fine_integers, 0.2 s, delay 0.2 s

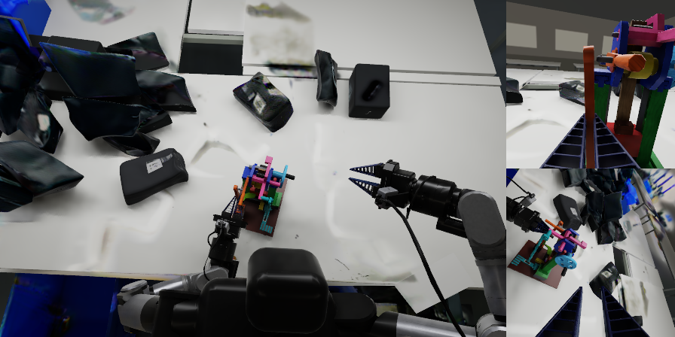R 368 -222 514, 38 80 -46, 76 1 65, 25. L 388 98 193, 96 -21 19, -23 -97 10, 11. Camera 55 48 1298, 38 0 -93, 4 -100 2
36822,-22216,51359,-14442,-21119,-15331,2498,38813,9841,19287,18560,-1039,22178,1102

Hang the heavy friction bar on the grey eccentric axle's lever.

36817,-22190,51354,-14462,-21116,-15322,2520,38684,9583,19058,18690,-1341,22293,0
